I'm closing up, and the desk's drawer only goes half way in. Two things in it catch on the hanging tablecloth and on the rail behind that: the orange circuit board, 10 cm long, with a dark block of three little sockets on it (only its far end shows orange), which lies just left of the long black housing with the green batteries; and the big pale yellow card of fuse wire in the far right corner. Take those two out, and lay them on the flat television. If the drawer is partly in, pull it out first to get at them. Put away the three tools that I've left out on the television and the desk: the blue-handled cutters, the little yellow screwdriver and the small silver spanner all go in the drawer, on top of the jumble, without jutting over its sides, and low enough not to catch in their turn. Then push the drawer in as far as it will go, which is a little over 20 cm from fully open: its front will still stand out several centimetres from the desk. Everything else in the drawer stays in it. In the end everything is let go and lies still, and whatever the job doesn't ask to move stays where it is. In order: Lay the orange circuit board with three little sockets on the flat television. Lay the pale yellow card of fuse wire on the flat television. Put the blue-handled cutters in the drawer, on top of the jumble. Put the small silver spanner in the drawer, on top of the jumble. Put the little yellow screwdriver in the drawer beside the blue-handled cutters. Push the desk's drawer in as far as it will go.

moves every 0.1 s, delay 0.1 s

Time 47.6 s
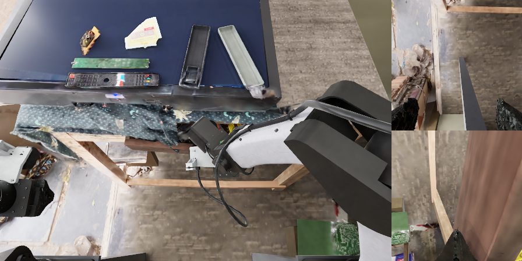C564 R518663307508593535493466594000 L410627272504598521600496496065

R499499505
R497499505
R496499505
R496499505
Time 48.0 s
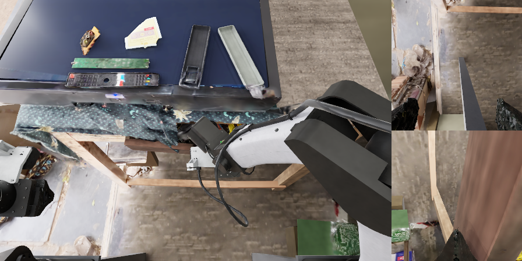C564 R519663307509593535493466594000 L410627272504598521600496496065

R495502493
R494504480
R500494460502500502540
R501481447502500504540
R503466451503501506535
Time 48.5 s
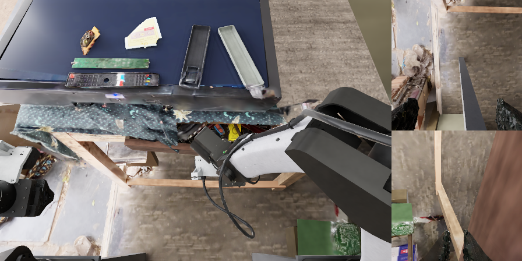C564 R523664299512594533490468594026 L410627272504598521600496496065

R506460461503503506511
R509470472501504504506
R512483475499503500500
R510496481498502498500
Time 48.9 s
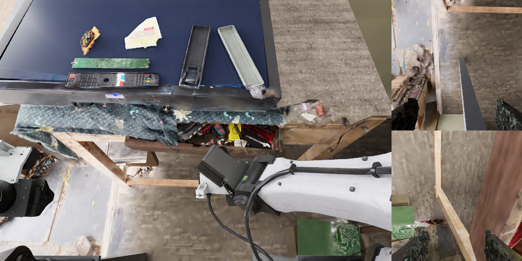C564 R524651288505592538493462592049 L410627272504598521600496496065

R506502486497502498500
R502503491
R499502493
R498502494
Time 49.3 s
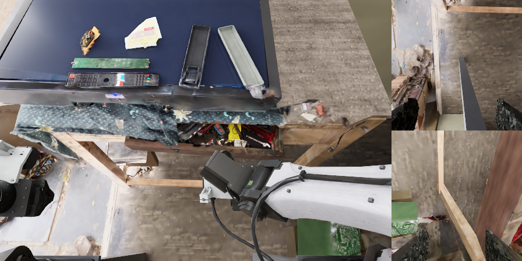C564 R526650286507593537493463593049 L410627272504598521600496496065

R498502494
R498502495
R498502496
R499501497
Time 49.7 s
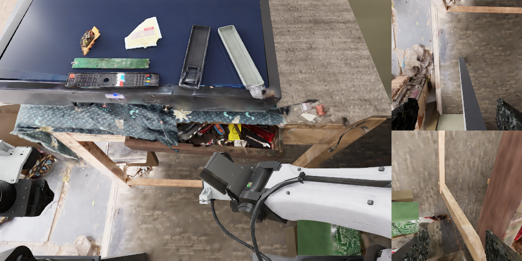C564 R526650285508593537494464593049 L410627272504598521600496496065

R499501498
R500501498
R499501499
hold
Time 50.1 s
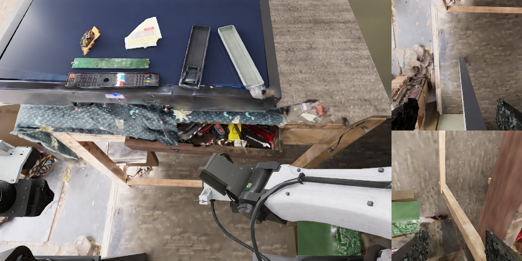C564 R526650285508593537494464593049 L410627272504598521600496496065

hold
hold
hold
hold
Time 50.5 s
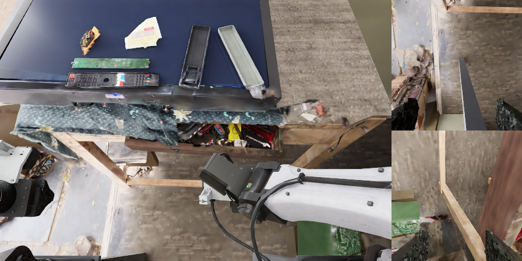C564 R526650285508593537494464593049 L410627272504598521600497496065

hold
hold
hold
hold
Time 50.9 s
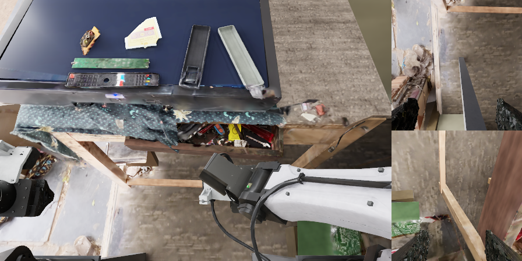C564 R526650285508593537494464593049 L410627272504598521600497496065

hold
hold
hold
hold
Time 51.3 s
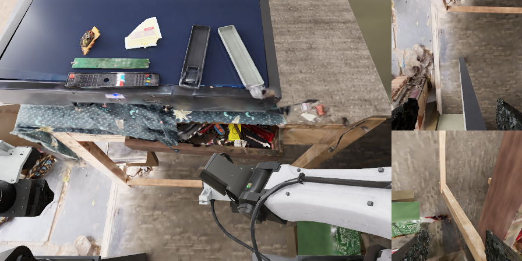C564 R526650285508593536494464593049 L410627272504598521600497496065

done
